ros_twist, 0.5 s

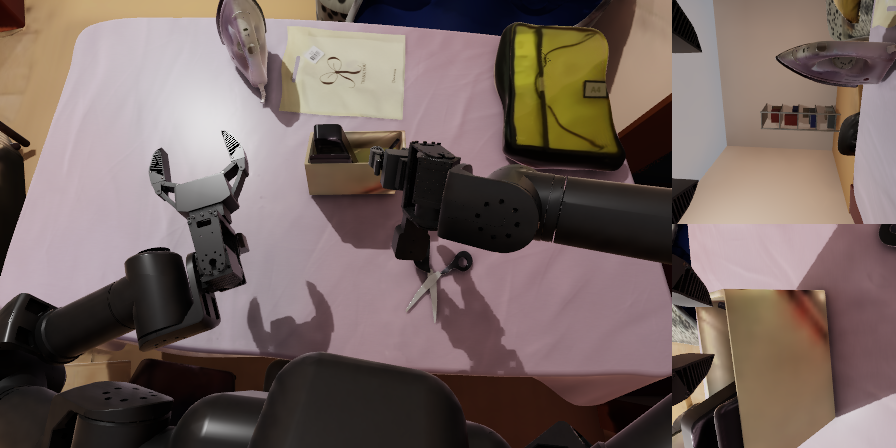R 491 -42 193, 61 17 -78, -11 99 12, 39. L 448 288 274, 91 41 -4, -41 91 -1, 94. Camera 149 22 852, 29 3 -96, 11 -99 0

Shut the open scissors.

right_twist: {linear: {x: -0.014, y: -0.011, z: 0.004}, angular: {x: 0.00, y: 0.00, z: 0.00}}
right_gripper: {position: 0.066}
left_twist: {linear: {x: 0.000, y: 0.000, z: 0.000}, angular: {x: 0.00, y: 0.00, z: 0.00}}
left_gripper: {position: 0.094}
